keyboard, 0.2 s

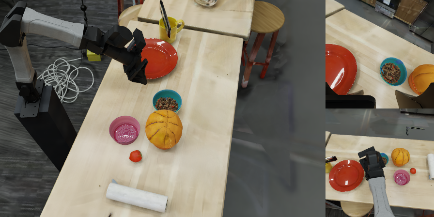R -77 869 732, 76 65 4, 22 -20 -96, 74. Camera 1008, 0 83 56, 100 0 0

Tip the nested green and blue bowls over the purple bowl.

> d6 f4
